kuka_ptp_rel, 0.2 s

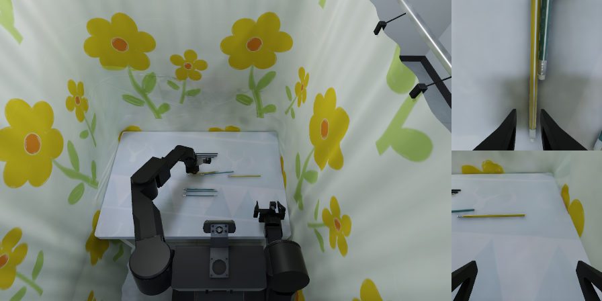R joints 23 2 -5 -123 -5 3 31, 330 -227 104, 94 0 -35, 0 -100 -1, 99. L joints 69 -19 -90 42 54 -53 -52, 547 153 29, 0 -8 -100, -99 -13 1, 23. Camera -105 -10 1269, 54 -1 -84, 0 -100 1

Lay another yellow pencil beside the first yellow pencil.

L: PTP_REL {A1 -0.64, A2 -0.20, A3 0.03, A4 0.43, A5 -1.17, A6 1.11, A7 0.97}
L: GRIP(24.5)
